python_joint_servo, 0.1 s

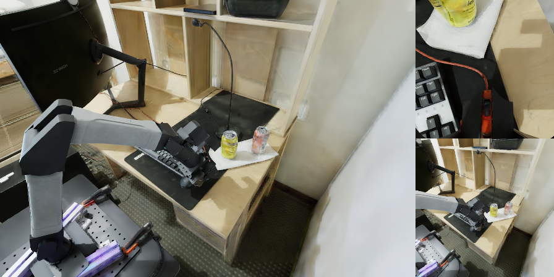R joints -22 114 82 -30 -2 -3, 411 -160 58, 44 -14 -89, -31 -95 0, 62. Camera 94 -463 633, 60 45 -66, 59 -80 -1
arm.servo_j([-0.379, 1.995, 1.423, -0.518, -0.034, -0.060])
arm.gripper.move(0.062)

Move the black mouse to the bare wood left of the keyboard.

arm.servo_j([-0.369, 1.951, 1.430, -0.545, -0.029, -0.049])
arm.gripper.move(0.021)
